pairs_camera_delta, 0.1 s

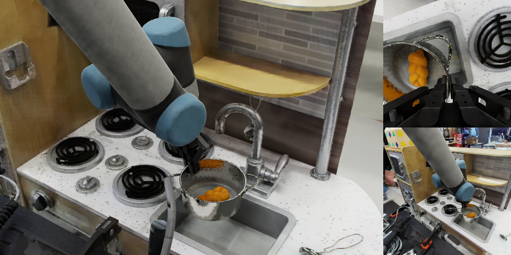R 0 75 956, 16 82 55, -66 -33 67, 6. Camera 693, 0 -83 -56

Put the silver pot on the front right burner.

position x=-50 y=-18 z=+22 rotation rx=+0.0 ry=-0.8 rz=-1.0 grip=-6
